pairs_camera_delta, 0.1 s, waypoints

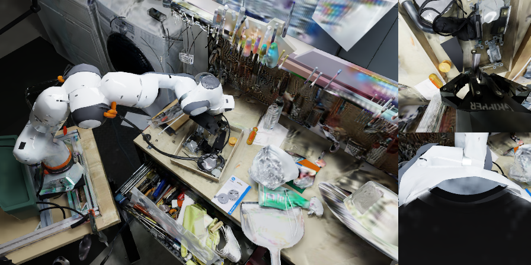R 82 -30 1436, 12 46 88, -74 -55 39, 16. Camera 1227, 0 -57 -82

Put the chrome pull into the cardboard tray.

position x=-9 y=+7 z=-22 rotation rx=+2.0 ry=-8.5 rz=-14.2 grip=-16
